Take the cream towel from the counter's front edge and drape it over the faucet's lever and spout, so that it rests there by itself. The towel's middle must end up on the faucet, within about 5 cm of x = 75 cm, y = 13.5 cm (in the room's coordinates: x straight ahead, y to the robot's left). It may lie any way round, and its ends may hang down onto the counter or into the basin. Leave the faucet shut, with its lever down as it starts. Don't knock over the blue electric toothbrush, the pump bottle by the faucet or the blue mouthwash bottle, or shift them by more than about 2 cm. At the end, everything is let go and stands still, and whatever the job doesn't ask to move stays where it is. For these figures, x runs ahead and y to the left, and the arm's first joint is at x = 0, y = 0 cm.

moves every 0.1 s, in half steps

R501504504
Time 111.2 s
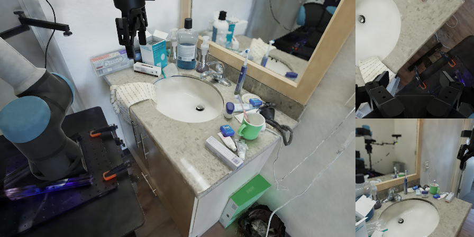C544 R469560379502600499480500402085

R503514514498496498500
R507532531495492495500
R510556553492486494500
R508580578490480490500
R501602602489476486500
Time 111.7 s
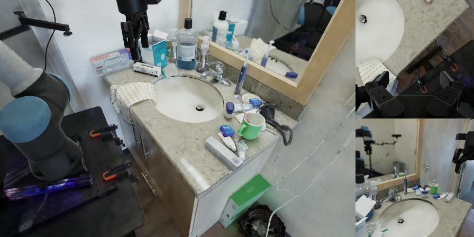C544 R471565384506600497485498401085

R488622626487470480500
R468638647486466476500
R445650662488464472500
R413658669491460469500
R383662670494460466500
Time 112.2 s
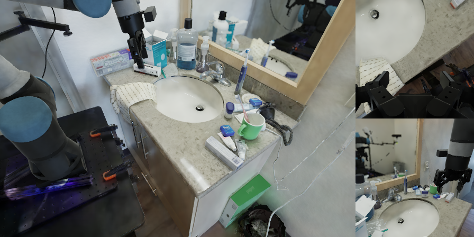C544 R466585406519598493502492400085

R398626628496468474500
R377624618500468473500
R356620605504466472500
R330624598508464472500
R306624585511462469500
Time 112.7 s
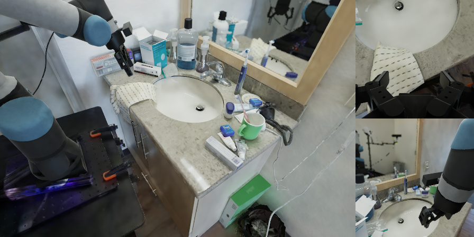C544 R447604426535594498518491402085

R295616565514462470500
R296604540516464472500
R307590517519466475500
R325574499518470480500
R351558487517474484500
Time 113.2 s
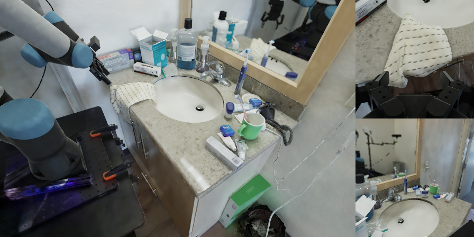C544 R418619433547587514535496406085

R381544480514478489500
R414532481510484491500
R445520484507490494500
R468514487503494497500
R484508491
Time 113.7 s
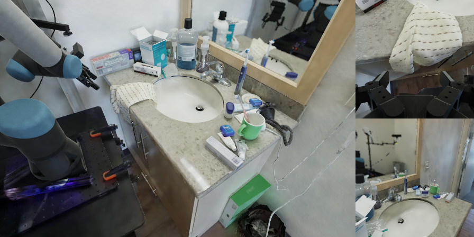C544 R406623431549584523542500409085

R492506492
R497506495
R499506494
R499504494
R499504496
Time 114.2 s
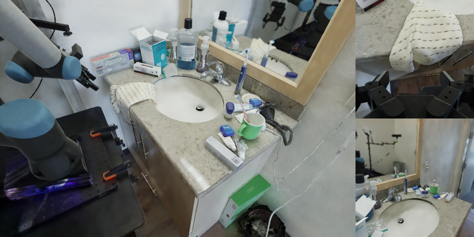C544 R405623431549584523543500410085

hold
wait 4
R500508508
R500518516500502500500
R499526523500504500500
R498532529
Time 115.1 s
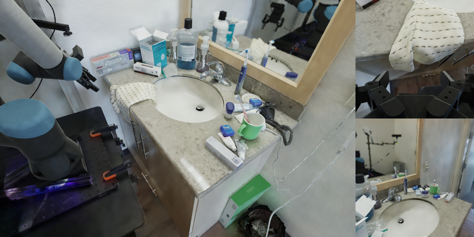C544 R405626431549584522542499409085

R499534531502506500500
R499536533
R499536533502506500500
R499536533
R501536531500506500500
